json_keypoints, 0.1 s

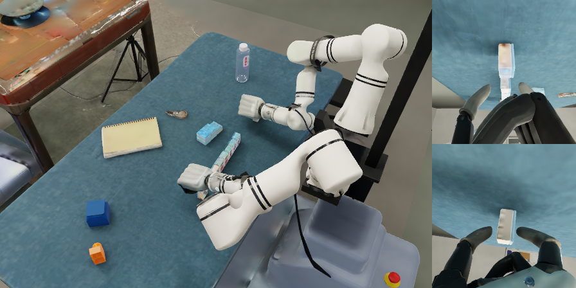R 362 -266 33, -5 -70 -71, 99 7 -14, 35, tips 19 98 120, 11 131 138, -7 84 84, -21 82 75, -38 86 70. L 354 144 68, 4 -66 -75, 100 5 1, 40, tips 21 90 125, 39 127 142, 37 80 84, 47 79 68, 61 80 57. Camera -64 765 1093, 34 -57 -75, -86 -50 -1
{"right": {"points": [367.4, -181.8, 118.6, 334.7, -267.9, 36.9, 388.7, -264.0, 29.5], "thumb": [18.9, 98.1, 120.2], "index": [11.5, 130.6, 137.8], "middle": [-6.6, 84.2, 84.5], "ring": [-21.2, 82.4, 74.8], "little": [-37.9, 86.0, 70.4]}, "left": {"points": [349.7, 223.0, 159.0, 384.3, 145.8, 68.8, 324.5, 143.0, 68.2], "thumb": [21.1, 89.7, 124.5], "index": [39.1, 127.0, 141.7], "middle": [37.2, 80.3, 83.5], "ring": [46.7, 79.1, 67.5], "little": [60.8, 79.8, 56.7]}}

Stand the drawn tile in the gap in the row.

{"right": {"points": [367.3, -198.7, 132.0, 331.6, -270.5, 37.7, 392.0, -263.7, 29.6], "index": [11.5, 130.4, 137.8]}, "left": {"points": [319.3, 261.6, 138.5, 380.2, 170.0, 67.9, 276.8, 165.0, 61.3], "thumb": [23.9, 83.1, 131.9], "index": [37.6, 137.2, 143.0]}}
